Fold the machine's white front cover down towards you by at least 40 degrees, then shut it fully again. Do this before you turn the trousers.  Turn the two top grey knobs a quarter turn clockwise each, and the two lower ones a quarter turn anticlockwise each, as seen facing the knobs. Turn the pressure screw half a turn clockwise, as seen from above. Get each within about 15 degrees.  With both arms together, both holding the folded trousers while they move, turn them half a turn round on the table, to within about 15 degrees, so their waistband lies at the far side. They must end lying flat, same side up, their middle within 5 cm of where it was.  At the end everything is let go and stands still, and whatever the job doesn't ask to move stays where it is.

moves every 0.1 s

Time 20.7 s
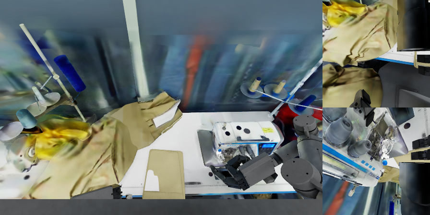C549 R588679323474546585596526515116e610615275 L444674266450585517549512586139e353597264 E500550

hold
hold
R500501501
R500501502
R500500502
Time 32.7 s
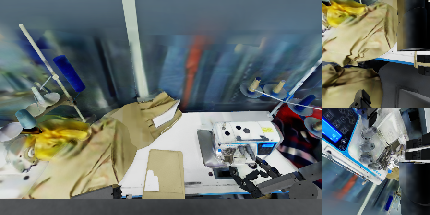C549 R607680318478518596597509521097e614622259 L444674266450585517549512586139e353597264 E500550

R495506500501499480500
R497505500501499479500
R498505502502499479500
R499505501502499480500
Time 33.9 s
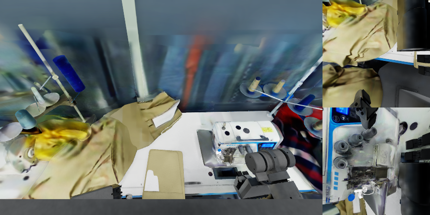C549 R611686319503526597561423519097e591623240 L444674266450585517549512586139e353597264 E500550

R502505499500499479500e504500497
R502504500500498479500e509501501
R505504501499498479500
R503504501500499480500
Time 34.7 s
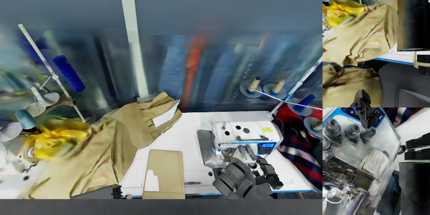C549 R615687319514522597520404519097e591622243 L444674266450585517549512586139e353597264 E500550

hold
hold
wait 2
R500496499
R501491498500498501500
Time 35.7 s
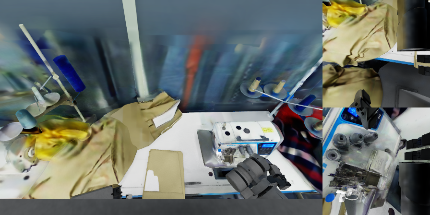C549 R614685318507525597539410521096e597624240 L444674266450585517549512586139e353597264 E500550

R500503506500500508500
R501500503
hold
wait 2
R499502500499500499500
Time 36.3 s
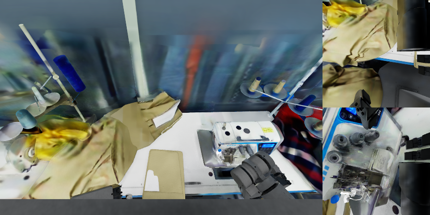C549 R614685319505525597543412521096e599624241 L444674266450585517549512586139e353597264 E500550

R498505499
R497506499
R497504500
R499502500e506500503
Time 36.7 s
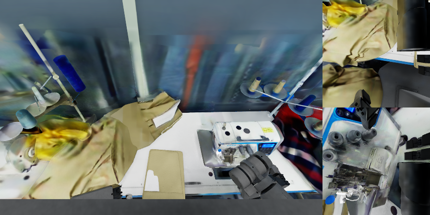C549 R614687319507526596542412520097e599624241 L444674266450585517549512586139e353597264 E500550

Re506500503
hold
hold
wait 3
R497502501500500497500
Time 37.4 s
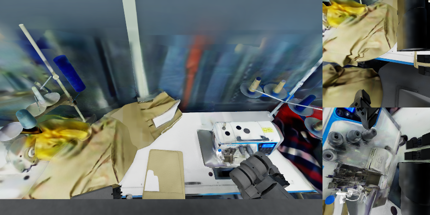C549 R614687319507525596541411520097e600624242 L444674266450585517549512586139e353597264 E500550

R495503501500500494500
R497503501500500489500
R500502501500499486500
R503501501499499488500
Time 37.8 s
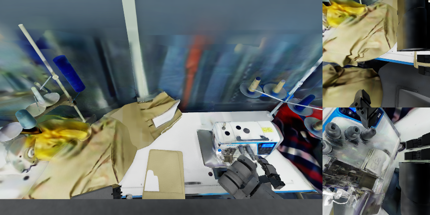C549 R614687319513523596526405519097e597623244 L444674266450585517549512586139e353597264 E500550

R505501501499499491500e503499509
R502501501500499496500e506500505
hold
hold
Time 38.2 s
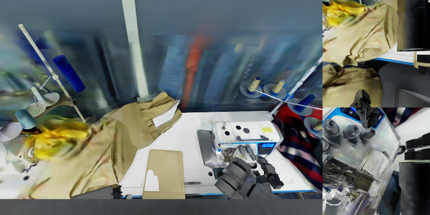C549 R615687319514522596521404519097e597623246 L444674266450585517549512586139e353597264 E500550

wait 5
R500498499
R500496497499498500500
R500496492
R501497488
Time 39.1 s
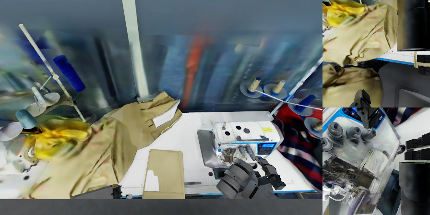C550 R611684314511523597521404521096e594621241 L441672264450585517549512586139e350594261 E500550

R495492486500500499504
R489486485500500498500
R478478492500500496513e490498501
R468471499500500494511e482495512
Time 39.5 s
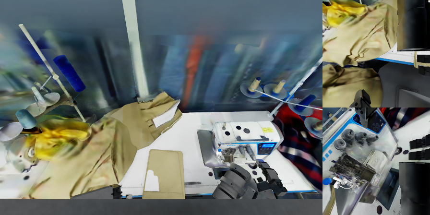C550 R605676309513524596516404522110e592620239 L441672264450585517549512586139e350594261 E500550

R476479508500499496506
R487488513501499498500
R496495515
R500499516
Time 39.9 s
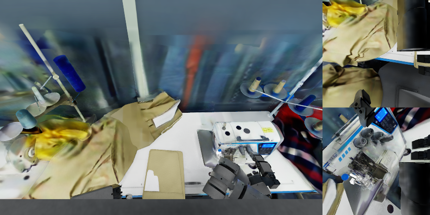C550 R600671314513522597512403521115e587619245 L441672264450585517549512586139e350594261 E500550

R501500512e505498516
R500500508e507499514
R501499505
R501499502
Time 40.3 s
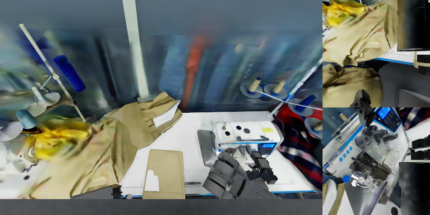C550 R600671317512522597513403521115e589618249 L441672264450585517549512586139e350594261 E500550

hold
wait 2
R501502500500501499500
R502504499
R500505499
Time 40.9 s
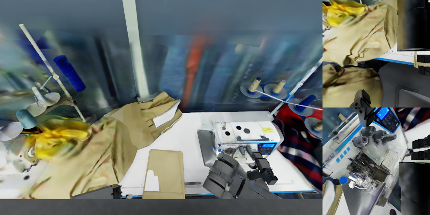C550 R601672317514522597512403521115e589618249 L441672264450585517549512586139e350594261 E500550

R499505500
R500502501e503500505
R500501500e504500505
hold
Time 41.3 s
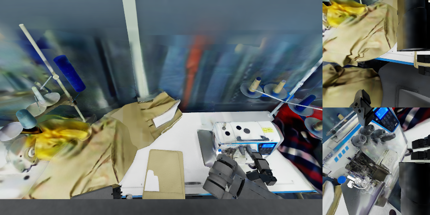C550 R601673317515522597512403520116e590618250 L441672264450585517549512586139e350594261 E500550

hold
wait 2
R497501501500500505500
R495502501499500510500
R494501500499500516500
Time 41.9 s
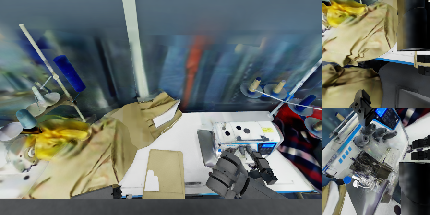C550 R599673317512523597522404520116e592618249 L441672264450585517549512586139e350594262 E500550

R493499500500500520500
R494499500499500522500
R494499500499500522500
R494498500500500522500
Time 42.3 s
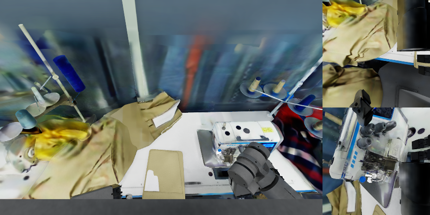C550 R597672317505526596552417520116e599620246 L441672264450585517549512586139e350594262 E500550

R494496501500500522500e518503496
R493496500499499522500e517502497
R494495501500499521500
R496495501500500521500
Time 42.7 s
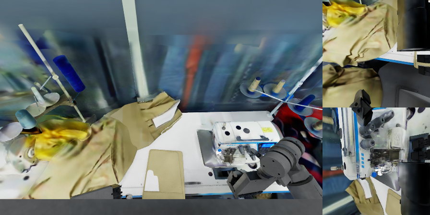C550 R595670317495527596576438522117e605621244 L441672264450585517549512586139e350594262 E500550

R496495501499500522500
R496494501499500521500
R497493501500501521500
R498494501500501521500
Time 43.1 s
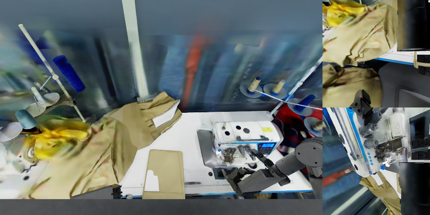C550 R593668317486525596592467522117e610622243 L441672264450585517549512586139e350594261 E500550

R498493502500500522500
R500494502500500516500
R501496502500500511500
R500499501500500506500
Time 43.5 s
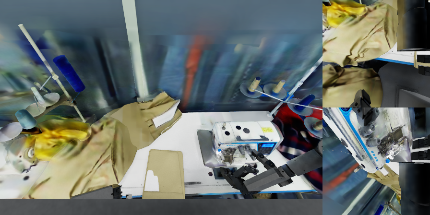C550 R593666317481522596597488522116e614622244 L441672264450585517549512586139e350594261 E500550

hold
hold
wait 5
R503499498
R508498496
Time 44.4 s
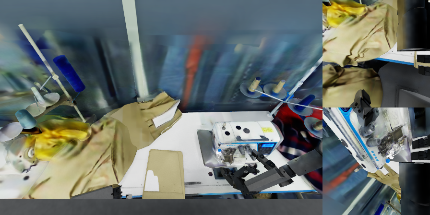C550 R593666316480521596597489523116e614622244 L441672264450585517549512586139e350594261 E500550

R507499497500500497500
R505501497500500493500
R501502502500500492500
R499502508500499493500
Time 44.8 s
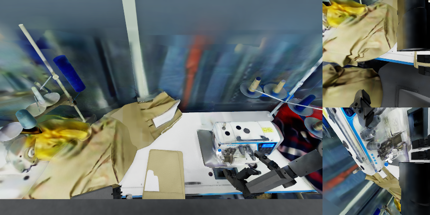C550 R595666315482523596595481523116e614622243 L441672264450585517549512586139e350594261 E500550

R498500506500499496500
R499500502
hold
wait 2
R495501500
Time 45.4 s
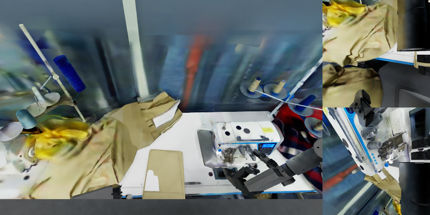C550 R595666317482524596595477523116e613621244 L441672264450585517549512586139e350594261 E500550

R491502500
R492501500
R494501500
R496500500501500504500
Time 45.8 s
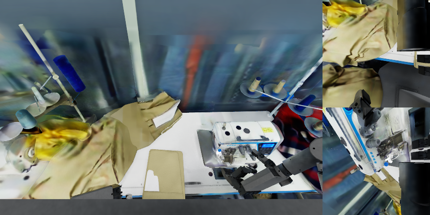C550 R593667317484524596595478521116e612622244 L441672264450585517549512586139e350594262 E500550

R498498500501500507500
R499497500500499508500
R498498500500499508500
R499499501500500505500
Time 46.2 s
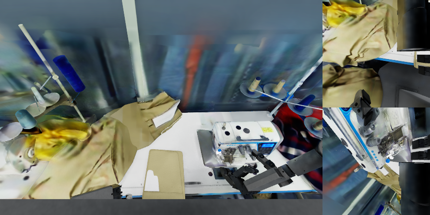C550 R592666317481522596597487522117e614622244 L441672264450585517549512586139e350594261 E500550

hold
hold
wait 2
R502500498
R505499497500499499500
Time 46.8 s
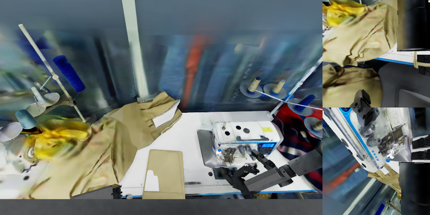C550 R593666317480521596597489522116e614622243 L441672264450585517549512586139e350594261 E500550

R504499493
R502499488
R505504485500500498500
R507509484500500496500
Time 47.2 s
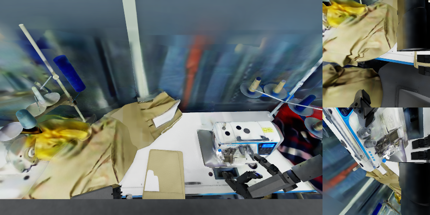C550 R594666311480522596596486523116e615622239 L441672264450585517549512586139e350594261 E500550

R512517490500500493500
R515523496501500490500
R511516503500500493500
R505508509499500496500
